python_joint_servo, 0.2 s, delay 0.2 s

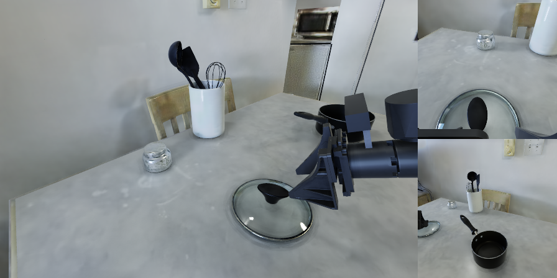R joints 18 114 58 34 -2 0, 496 161 79, 87 30 -38, 33 -94 0, 73. Camera 377 489 360, 67 -56 -50, -66 -75 -4
arm.servo_j([0.306, 1.986, 1.007, 0.589, -0.028, -0.006])
arm.gripper.move(0.073)

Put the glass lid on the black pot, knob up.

arm.servo_j([0.303, 1.984, 0.982, 0.622, -0.121, -0.042])
